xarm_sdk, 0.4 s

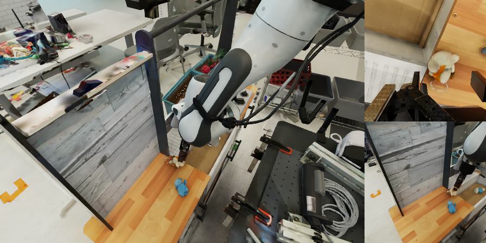R 603 58 180, 12 15 -98, -44 89 9, 70. Camera 346 403 800, 42 -56 -71, -80 -60 0
arm.set_servo_cartesian([602.7, 58.1, 180.0, 175.0, 10.1, -154.4])
arm.set_gripper_position(678)

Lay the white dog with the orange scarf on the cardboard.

arm.set_servo_cartesian([604.3, 59.9, 164.6, 175.1, 10.1, -154.4])
arm.set_gripper_position(676)
